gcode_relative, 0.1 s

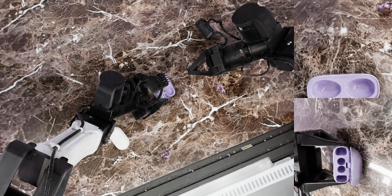R 265 -97 86, 15 79 -59, 5 -61 -79, 24. L 263 2 18, 7 -85 -52, -100 -8 -1, 64. Camera 124 88 753, 17 -7 -98, -38 -93 0

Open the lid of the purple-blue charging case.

T1 G91 G1 X2.4 Y2.5 Z2.2 A1.8 B0.1 C1.3 S23.8
T2 G91 G1 X0.0 Y0.0 Z0.0 A0.0 B0.0 C0.0 S82.0
